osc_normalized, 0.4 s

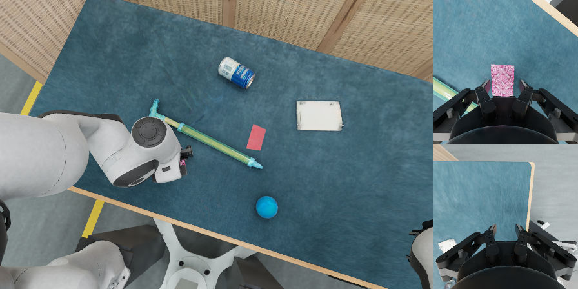R 294 -521 202, -1 0 -100, -100 2 1, 48. L 362 135 21, 0 0 -100, -48 88 0, 69. Camera 244 -45 905, 23 6 -97, 27 -96 0

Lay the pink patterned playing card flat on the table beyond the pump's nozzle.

[0.000, 0.000, 0.000, 0.000, 0.000, 0.000, -0.13, 0.003, -0.002, -0.043, 0.000, 0.000, 0.000, -0.64]
